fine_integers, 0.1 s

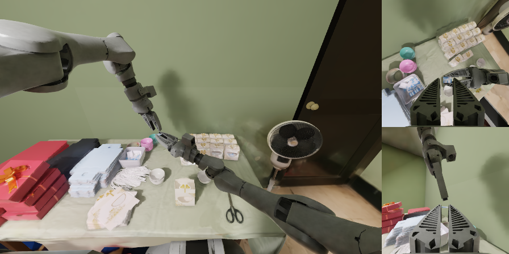R 484 197 230, 50 84 21, 86 -51 0, 22. L 490 211 272, 12 -30 -95, -53 -82 20, 41. Base. Camera -127 24 599, 89 0 -46, 0 -100 0
48403,19701,23043,-13899,-7883,-17287,2181,48953,21072,27246,27595,-7717,2865,4127,0,0,0

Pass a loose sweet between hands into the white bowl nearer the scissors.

47141,17349,22609,-14038,-7925,-17232,1887,49555,19726,28513,27207,-9135,3343,4822,0,0,0
